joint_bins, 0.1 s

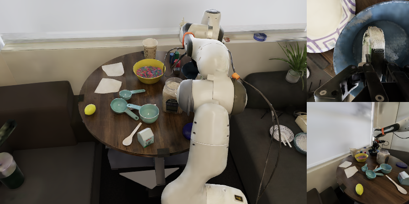R joints -9 39 -5 -64 2 103 21, 726 -153 57, -1 0 -100, 55 84 0, 20. Camera -306 171 897, 70 -4 -71, -6 -100 0

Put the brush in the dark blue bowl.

128 128 128 128 128 128 128 0
